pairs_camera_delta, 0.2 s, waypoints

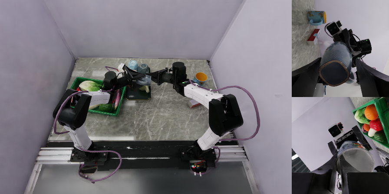R 15 -130 799, -81 -30 51, -4 89 46, 8. L -19 -104 806, 87 -41 27, 2 -52 -85, 80. Camera 863, 2 -51 -86

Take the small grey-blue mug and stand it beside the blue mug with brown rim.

R: position x=+7 y=+0 z=-3 rotation rx=+0.3 ry=-0.6 rz=-0.3 grip=-8 | L: position x=-8 y=+1 z=+1 rotation rx=-0.4 ry=+0.0 rz=+0.0 grip=+1
